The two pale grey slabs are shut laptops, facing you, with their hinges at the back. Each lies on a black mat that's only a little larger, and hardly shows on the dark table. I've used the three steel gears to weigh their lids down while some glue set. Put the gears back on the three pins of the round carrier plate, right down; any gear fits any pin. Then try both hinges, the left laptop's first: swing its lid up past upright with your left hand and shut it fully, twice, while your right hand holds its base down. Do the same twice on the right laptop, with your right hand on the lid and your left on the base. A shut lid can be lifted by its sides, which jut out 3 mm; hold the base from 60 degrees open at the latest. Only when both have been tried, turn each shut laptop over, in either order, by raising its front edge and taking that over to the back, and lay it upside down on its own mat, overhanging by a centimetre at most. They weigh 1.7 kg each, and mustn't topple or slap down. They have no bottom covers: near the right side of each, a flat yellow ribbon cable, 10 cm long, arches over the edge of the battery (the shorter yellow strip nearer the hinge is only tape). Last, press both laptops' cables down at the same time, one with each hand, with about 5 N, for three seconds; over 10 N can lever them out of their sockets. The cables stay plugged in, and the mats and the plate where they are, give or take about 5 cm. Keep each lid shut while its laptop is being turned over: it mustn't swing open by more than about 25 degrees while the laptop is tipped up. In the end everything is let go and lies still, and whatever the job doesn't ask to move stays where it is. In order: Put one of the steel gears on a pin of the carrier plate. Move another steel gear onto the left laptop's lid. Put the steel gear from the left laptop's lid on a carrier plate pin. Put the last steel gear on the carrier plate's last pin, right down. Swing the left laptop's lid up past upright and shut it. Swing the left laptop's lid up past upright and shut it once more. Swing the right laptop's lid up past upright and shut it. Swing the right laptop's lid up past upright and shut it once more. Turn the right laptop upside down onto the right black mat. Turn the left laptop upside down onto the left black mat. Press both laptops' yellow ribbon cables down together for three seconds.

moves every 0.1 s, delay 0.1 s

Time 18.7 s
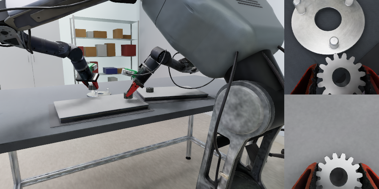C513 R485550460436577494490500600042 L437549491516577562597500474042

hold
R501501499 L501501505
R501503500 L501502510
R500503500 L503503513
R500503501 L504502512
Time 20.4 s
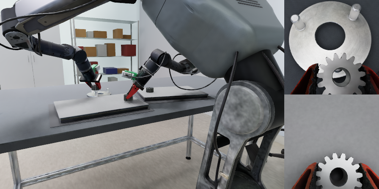C513 R485552459436577493490500600042 L438551501516577562597500474042

R500501501 L501500504
L501500503
L501500502
R500501500 L501501502
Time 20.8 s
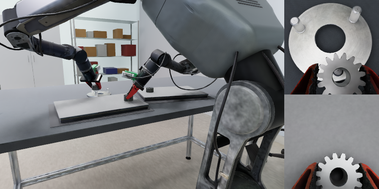C513 R485553460436577494490500600042 L438551502516577562597500474042

R500502500 L501502502
R500502500 L501503502
R500502500 L502503501
R500502500 L502504500
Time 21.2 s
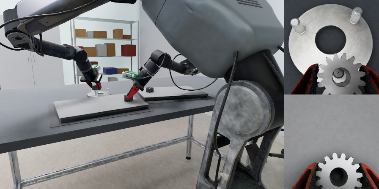C513 R485553460436577494490500600042 L438551503516577562597500474042

R500502500 L501505500
R500502500 L501505500
R500502500 L501505500
L502504500
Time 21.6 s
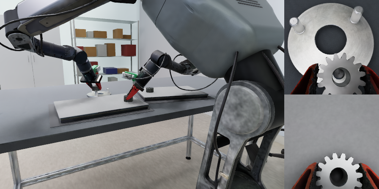C513 R485554460436576493490500600042 L438552503516577562597500475042

L501503500
L501502500
hold
L501502500
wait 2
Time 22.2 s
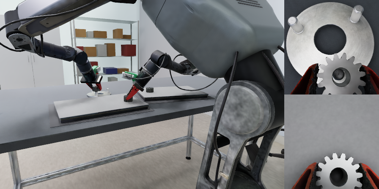C513 R485554460436576494490500600042 L439553503516577561597500474042

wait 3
L500501500
L500502499
L500503499
L500504500
L500506500
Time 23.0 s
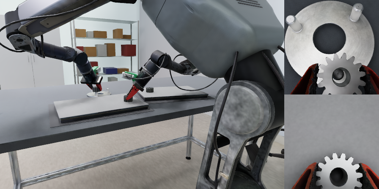C513 R485554460436576494490500600042 L439554503516577562597500474042

L500507500
L500507499
L501506499
L501506500
